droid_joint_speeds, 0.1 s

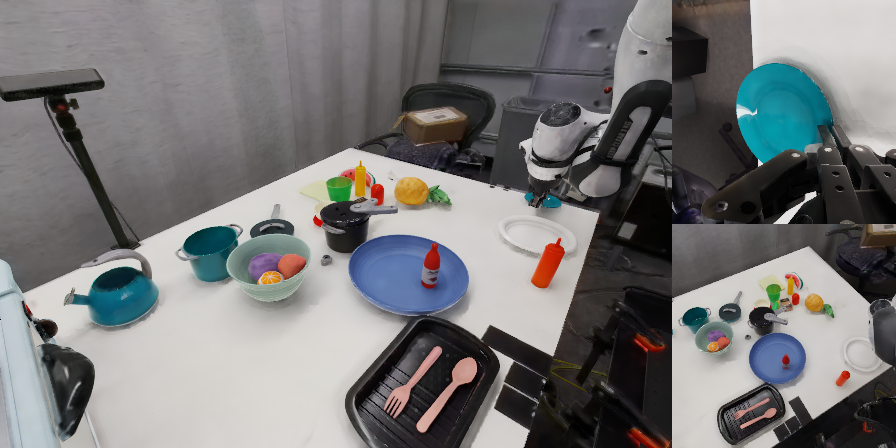R joints -9 37 -36 -124 -48 175 12, 431 -449 20, 1 -53 -85, 0 85 -53, 5. Camera 317 569 496, 56 -63 -53, -76 -65 -2

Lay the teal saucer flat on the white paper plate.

[-0.05, -0.37, 0.07, -0.11, 0.03, -0.23, -0.21, 1.00]
